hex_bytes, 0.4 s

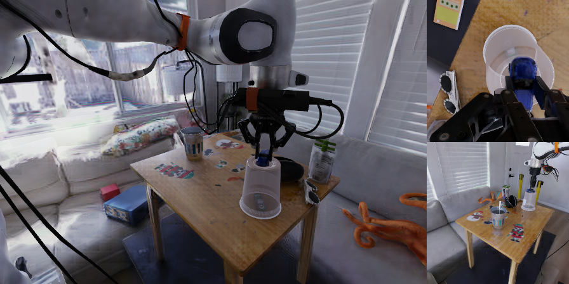R 125 239 478, 0 100 0, -93 0 36, 29. Camera 399, -1 39 92, 100 2 0

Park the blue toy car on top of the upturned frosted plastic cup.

800800800800800800649
